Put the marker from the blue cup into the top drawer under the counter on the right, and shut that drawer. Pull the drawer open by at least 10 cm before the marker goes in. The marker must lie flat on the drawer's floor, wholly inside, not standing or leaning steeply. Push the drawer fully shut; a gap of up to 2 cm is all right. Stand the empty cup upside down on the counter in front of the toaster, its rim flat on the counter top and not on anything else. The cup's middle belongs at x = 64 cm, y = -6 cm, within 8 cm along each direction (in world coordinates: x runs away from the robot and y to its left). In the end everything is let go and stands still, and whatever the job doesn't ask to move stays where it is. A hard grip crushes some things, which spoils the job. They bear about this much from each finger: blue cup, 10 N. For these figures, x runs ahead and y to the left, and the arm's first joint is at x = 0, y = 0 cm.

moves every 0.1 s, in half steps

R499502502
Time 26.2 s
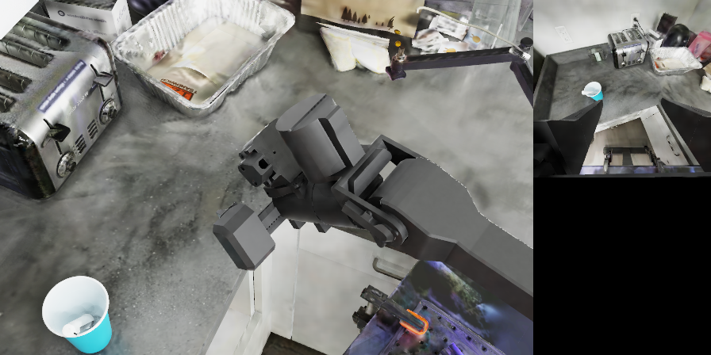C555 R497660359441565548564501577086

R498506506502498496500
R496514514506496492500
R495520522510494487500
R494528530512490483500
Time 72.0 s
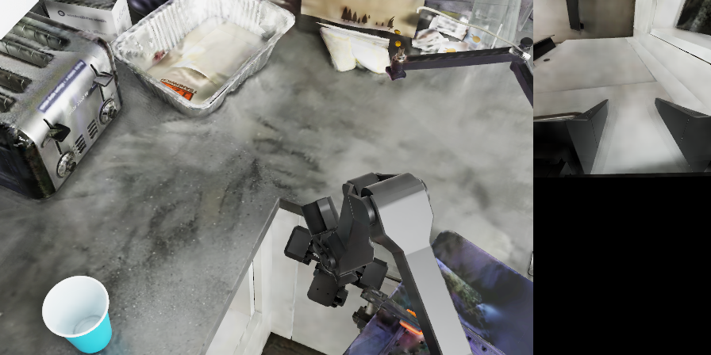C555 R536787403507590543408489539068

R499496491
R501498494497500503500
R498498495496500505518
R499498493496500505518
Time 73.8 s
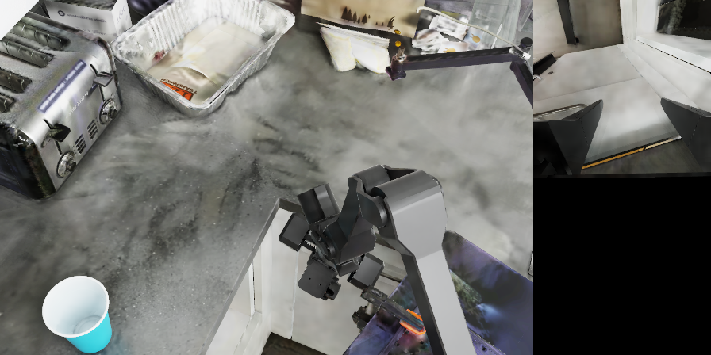C555 R531773400501591542415478549086

R459384493512532518500
R459374485512536523500
R463372474511536524500
R470376463511536526500
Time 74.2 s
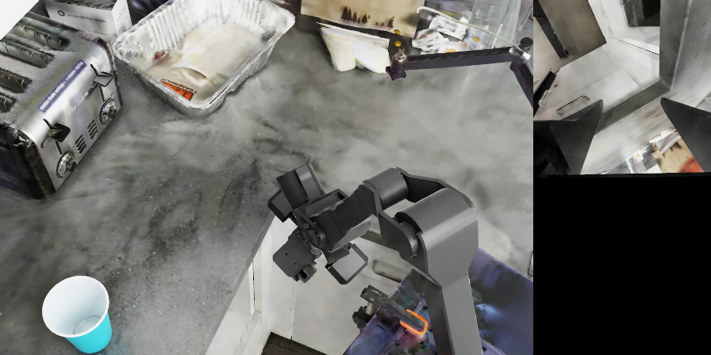C555 R523748397499587549434462565086

R475384457511534526500
R483396454511534526500
R489412454509530524500
R496430459507524520500
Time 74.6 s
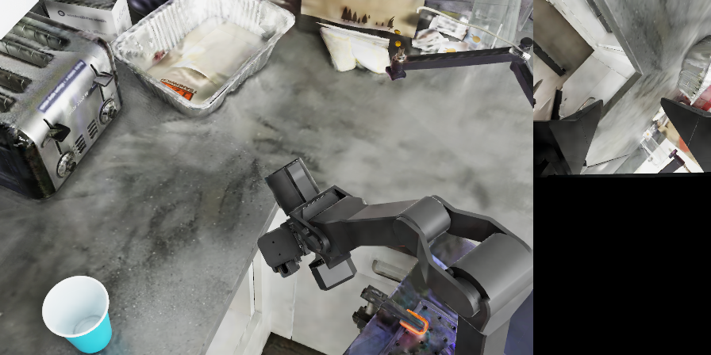C555 R520728389496583556457448574086

R499448467504516515500
R500470480502510510500
R501490492500504504500
hold
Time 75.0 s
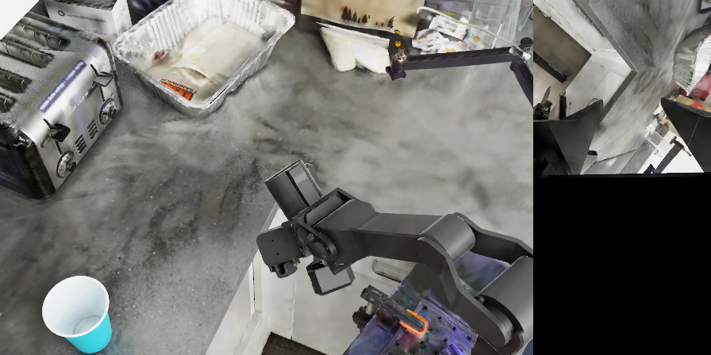C555 R520723385495582558465444575086

hold
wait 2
R496500500501500503500
R483502499501502507500
R466506498502506516500
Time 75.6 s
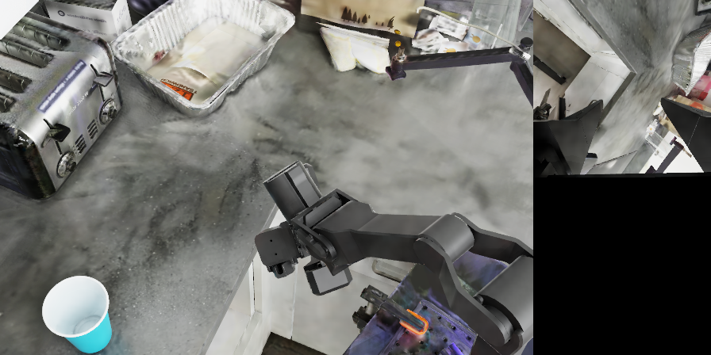C555 R518723385493581558467443575086

R445510496502506527500
R431512494501508533500
R419514487500508541500
R410514481497510547500
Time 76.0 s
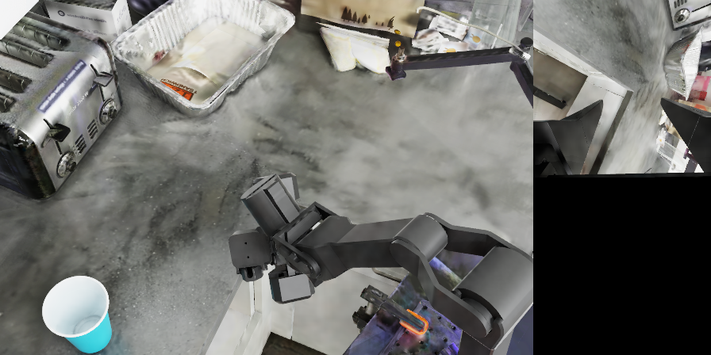C555 R503725383477577560487437576086

R401514473494510550500
R396514464491508553500
R395512455487506555500
R396508447482506558500
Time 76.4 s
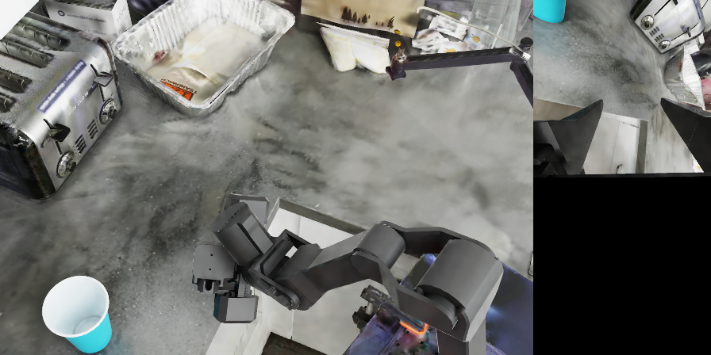C555 R483728376454568557515443581086

R400508438476504555500
R406506429473502554500
R415506424472498551500
R423502426471498547500
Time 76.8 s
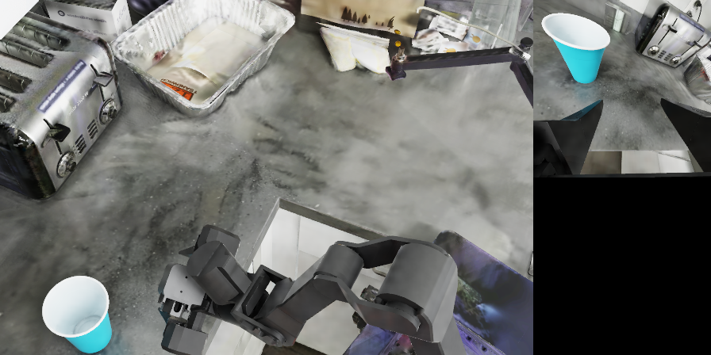C555 R465729362432556546533467589086

R436500427469496541500
R445498431470496535500
R457498438474494530500
R468498447479494524500
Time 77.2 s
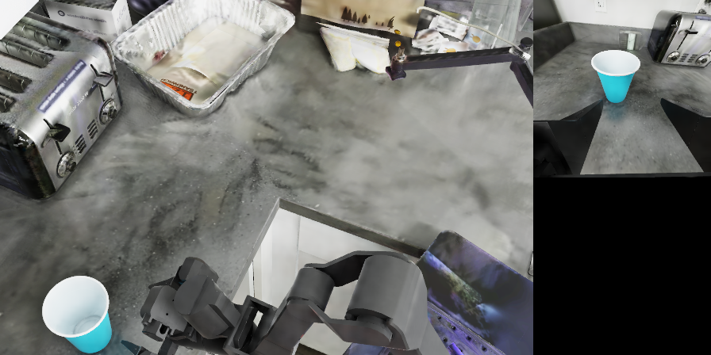C555 R454729349419547535535493593086

R478498460484496517500
R486500477490498509500
R495500491494500504500
hold
